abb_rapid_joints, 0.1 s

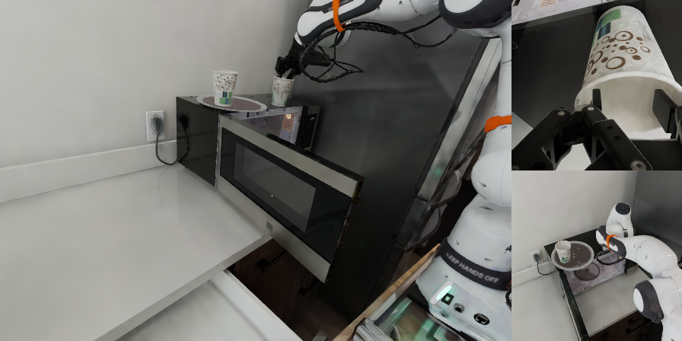R joints -8 18 1 -91 -1 142 -1, 783 -90 411, 55 -7 -83, 11 99 -1, 50. Camera -18 664 489, 70 -58 -42, -59 -80 12
MoveAbsJ [-7.6,17.5,1.4,-90.6,-1.1,142.3,-0.6], vmax, fine, tool0;
g_MoveTo 50.3;

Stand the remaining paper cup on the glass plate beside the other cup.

MoveAbsJ [-7.6,18.7,1.3,-89.8,-1.1,141.7,-0.4], vmax, fine, tool0;
g_MoveTo 50.7;
